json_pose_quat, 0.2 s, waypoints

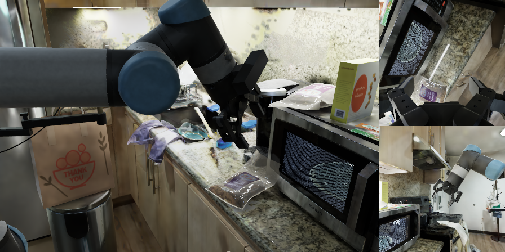R 563 104 339, 55 7 -83, -66 -58 -48, 85. Camera 262 -442 580, 27 89 -36, 96 -29 0
{"arm": {"position": [0.563, 0.104, 0.339], "rotation": [0.162, -0.856, 0.429, -0.239], "gripper": 0.085}}

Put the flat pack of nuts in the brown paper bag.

{"arm": {"position": [0.620, 0.191, 0.349], "rotation": [0.281, -0.801, 0.443, -0.288]}}
